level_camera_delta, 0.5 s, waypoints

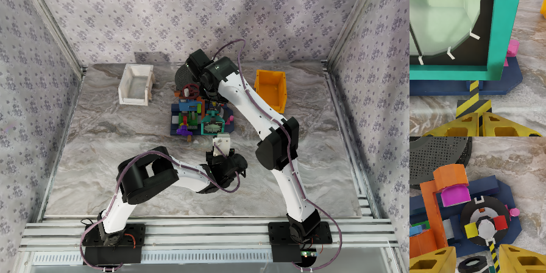R 28 751 589, 8 89 45, 97 3 -23, 29. L 43 884 475, 1 33 95, 100 -2 -1, 0. Camera 947, -1 87 49, 100 1 0

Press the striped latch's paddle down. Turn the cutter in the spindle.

R505506501498502498499 L500502499499500501500
